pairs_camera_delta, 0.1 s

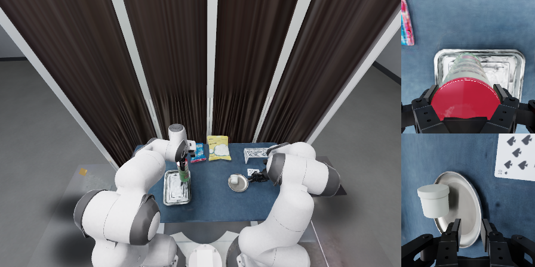R 347 316 1172, -68 47 56, 73 47 49, 24. L -108 189 1064, 2 66 75, 11 74 -66, 64. Camera 1150, -3 -66 -75

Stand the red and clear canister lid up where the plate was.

R: position x=-18 y=-29 z=-31 rotation rx=-1.8 ry=+6.7 rz=-14.3 grip=+29 | L: position x=+0 y=+0 z=+0 grip=-40
